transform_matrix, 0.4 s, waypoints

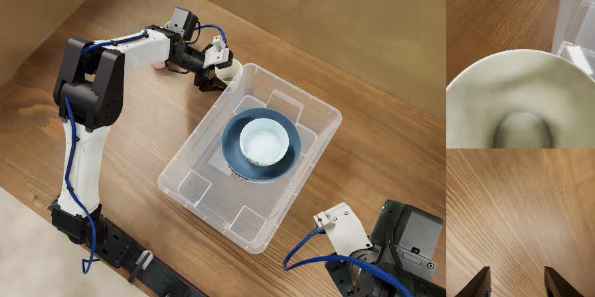R 257 -240 203, 22 -13 -97, 84 -48 25, 40. L 531 210 45, 37 -74 -57, -90 -45 0, 71. Camera 155 -39 755, 25 19 -95, 55 -83 -2
right matrix: 0.501 0.837 0.218 0.257 0.865 -0.484 -0.131 -0.240 -0.004 0.254 -0.967 0.203; gripper: 0.040
left matrix: 0.251 -0.895 0.368 0.531 -0.509 -0.446 -0.736 0.210 0.823 -0.002 -0.568 0.045; gripper: 0.071

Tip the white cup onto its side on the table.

left matrix: 0.292 -0.886 0.361 0.513 -0.554 -0.464 -0.692 0.225 0.780 0.002 -0.626 0.072; gripper: 0.029
